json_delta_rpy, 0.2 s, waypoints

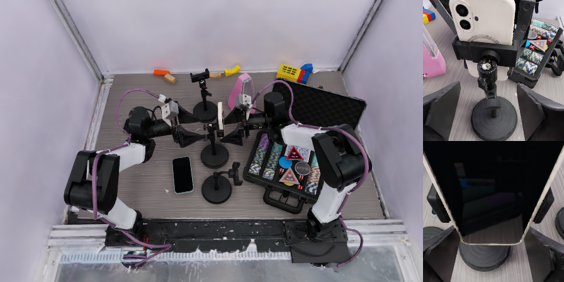R 327 -7 160, 2 99 -14, 100 -3 -8, 75. L 312 79 207, 17 -99 1, -98 -17 5, 69. Camera -175 18 965, 50 2 -87, -1 -100 -3

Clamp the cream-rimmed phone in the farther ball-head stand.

{"right": {"position": {"x": -1.0, "y": 1.8, "z": 42.2}, "rotation": {"roll": 3.1, "pitch": -5.7, "yaw": 1.2}, "grip": 0.39}, "left": {"position": {"x": -0.5, "y": -0.3, "z": -0.6}, "rotation": {"roll": 0.2, "pitch": 0.4, "yaw": -0.1}}}
